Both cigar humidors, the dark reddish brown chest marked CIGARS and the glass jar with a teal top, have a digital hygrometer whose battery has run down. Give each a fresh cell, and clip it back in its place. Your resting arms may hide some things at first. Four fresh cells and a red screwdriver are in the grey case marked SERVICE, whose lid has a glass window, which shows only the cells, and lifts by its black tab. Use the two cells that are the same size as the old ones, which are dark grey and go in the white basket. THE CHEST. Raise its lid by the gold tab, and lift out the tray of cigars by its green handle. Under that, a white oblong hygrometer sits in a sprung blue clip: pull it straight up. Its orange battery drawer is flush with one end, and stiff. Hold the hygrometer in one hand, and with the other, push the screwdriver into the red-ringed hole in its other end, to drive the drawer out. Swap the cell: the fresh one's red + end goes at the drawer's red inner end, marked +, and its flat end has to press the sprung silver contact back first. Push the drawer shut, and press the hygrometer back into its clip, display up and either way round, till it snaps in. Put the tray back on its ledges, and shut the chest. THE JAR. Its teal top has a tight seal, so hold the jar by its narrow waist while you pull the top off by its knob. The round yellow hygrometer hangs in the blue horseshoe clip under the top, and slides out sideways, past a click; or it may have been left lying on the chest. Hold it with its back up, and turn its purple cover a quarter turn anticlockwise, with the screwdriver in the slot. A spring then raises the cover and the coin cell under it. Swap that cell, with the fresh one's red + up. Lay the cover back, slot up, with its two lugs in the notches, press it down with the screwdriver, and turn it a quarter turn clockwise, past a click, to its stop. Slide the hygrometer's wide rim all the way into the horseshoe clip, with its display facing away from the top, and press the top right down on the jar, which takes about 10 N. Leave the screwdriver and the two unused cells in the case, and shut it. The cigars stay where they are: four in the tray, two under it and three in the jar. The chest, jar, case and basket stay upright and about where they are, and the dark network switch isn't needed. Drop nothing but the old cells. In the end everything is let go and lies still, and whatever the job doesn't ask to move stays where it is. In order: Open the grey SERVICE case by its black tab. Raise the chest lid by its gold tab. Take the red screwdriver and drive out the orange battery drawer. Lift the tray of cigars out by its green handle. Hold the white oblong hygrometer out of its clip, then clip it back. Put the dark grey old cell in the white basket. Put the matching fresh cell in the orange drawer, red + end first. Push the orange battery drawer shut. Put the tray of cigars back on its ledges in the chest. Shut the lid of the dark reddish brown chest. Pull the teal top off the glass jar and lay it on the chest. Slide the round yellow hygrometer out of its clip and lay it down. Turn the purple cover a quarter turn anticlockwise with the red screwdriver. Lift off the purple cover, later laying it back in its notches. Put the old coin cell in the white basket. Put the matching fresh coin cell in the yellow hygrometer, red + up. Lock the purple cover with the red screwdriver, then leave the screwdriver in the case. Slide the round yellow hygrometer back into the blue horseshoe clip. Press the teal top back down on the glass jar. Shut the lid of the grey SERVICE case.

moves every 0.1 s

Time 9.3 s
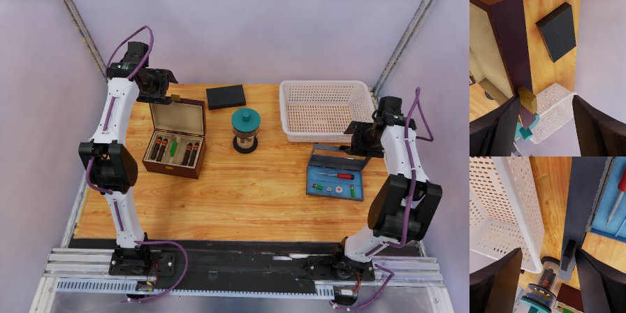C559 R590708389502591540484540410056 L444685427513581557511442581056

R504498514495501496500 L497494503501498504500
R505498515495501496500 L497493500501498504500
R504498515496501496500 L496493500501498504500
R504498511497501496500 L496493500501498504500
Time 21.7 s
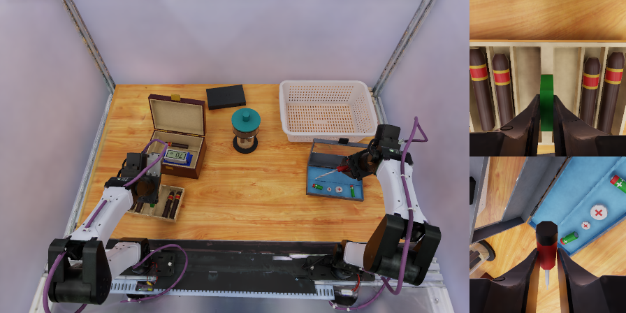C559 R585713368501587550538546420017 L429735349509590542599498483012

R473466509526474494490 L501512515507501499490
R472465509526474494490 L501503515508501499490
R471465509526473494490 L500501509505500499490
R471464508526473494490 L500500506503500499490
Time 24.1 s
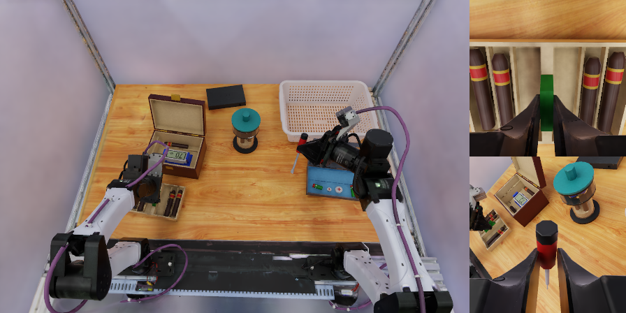C559 R541672365428518567567543560017 L429737351510588546598498482012

R475453494529479496490 L499500505503500500490
R477456493527480496490 L499500505503500500490
R479460492525482496490 L499500505503500500490
R479460493525482496490 L499501505503500500490
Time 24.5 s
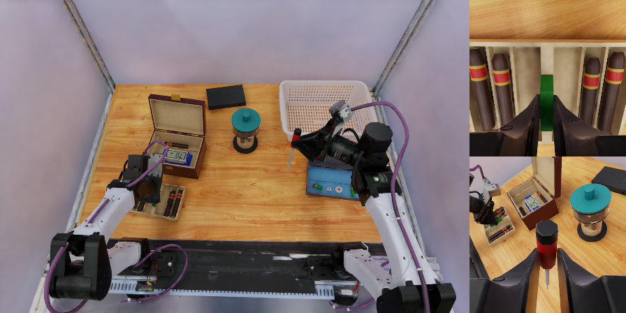C559 R535665364418510557557529577017 L429737351510588546598498482012

R483465493522485497490 L499500505503500500490
R485468493520486498490 L499500505503500500490
R486470493519487498490 L499500505503500500490
R485469493519487498490 L499500505503500500490
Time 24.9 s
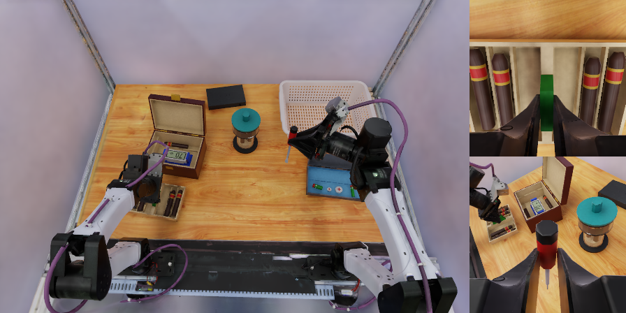C559 R533662364414507550551521584017 L429737351510588546598498482012

R485469493519487498490 L499500505503500500490
R486470493519488498490 L499500505503500500490
R486470493518488498490 L499500505503500500490
R488473493517490499490 L499500505503500500490
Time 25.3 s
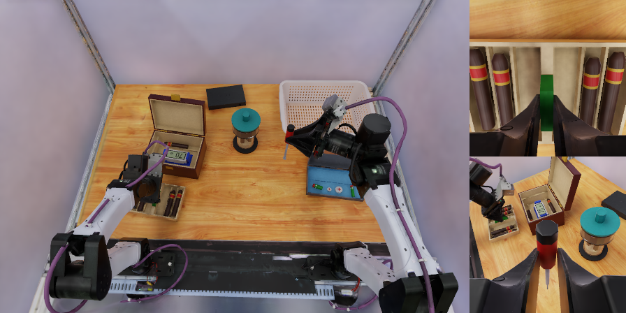C559 R530659363411506545545515588017 L429737351510588546598498482012

R490475494515491500490 L499500505503500500490
R492479494513493500490 L499500505503500500490
R493480495512493500490 L499500505503500500490
R494481495511494500490 L499500505
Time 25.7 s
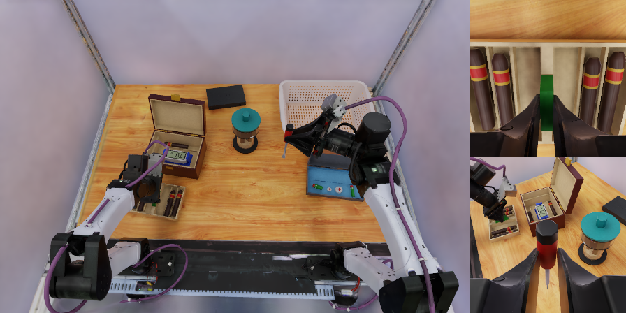C559 R530658363410505543543512589017 L429737351510588546598498482012

R494481495511494500490 L499500505503500500490
R495482495510495500490 L499500505503500500490
R496486496508497500490 L499500505503500500490
R498493498504498500490 L499500505503500500490
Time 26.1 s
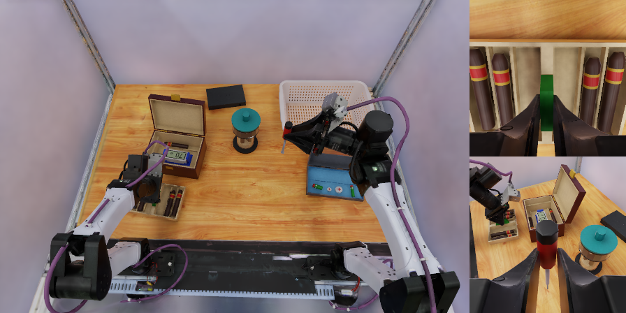C559 R528653362408501539539504592017 L429737351510588546598498482012

L499500505503500500490
L499500505503500500490
R501501501 L499500505503500500490
R501502501 L499501505
R501502501 L499500505503500500490
R501502501 L499500505
R501502501 L499500505
R501502501 L499500505503500500490
R501502501 L499500505
R501502501 L499500505
R501502501 L499500505503500500490
L499500505503500500490
L499500505
L499500505503500500523
